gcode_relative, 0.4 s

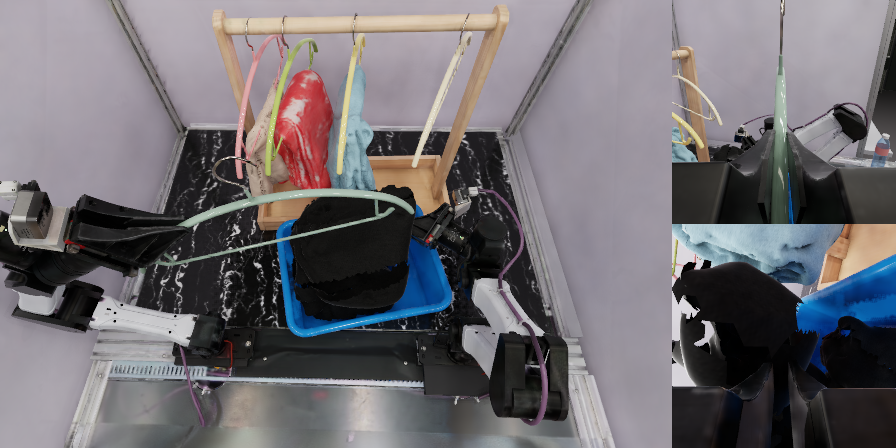R 245 -154 221, 60 80 -3, 24 -22 -95, 10. L 39 205 557, 19 -87 46, -98 -20 3, 11. Camera -194 -18 972, 50 3 -87, 3 -100 -1

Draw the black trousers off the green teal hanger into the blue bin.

T1 G91 G1 X13.6 Y-1.3 Z-35.2 A-6.1 B8.7 C-5.5 S0.0
T2 G91 G1 X39.7 Y-42.8 Z-3.3 A-1.6 B0.8 C16.3 S0.0
